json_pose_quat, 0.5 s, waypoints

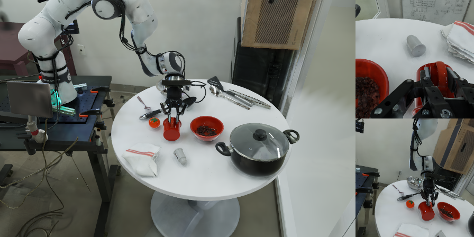R 549 -131 98, -3 -86 -51, -100 3 1, 25. Camera 562 -1166 924, 1 79 -62, 100 -1 0
{"arm": {"position": [0.549, -0.131, 0.098], "rotation": [0.356, 0.606, -0.623, 0.342], "gripper": 0.025}}

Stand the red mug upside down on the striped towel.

{"arm": {"position": [0.541, -0.137, 0.108], "rotation": [0.119, 0.688, -0.707, 0.114]}}
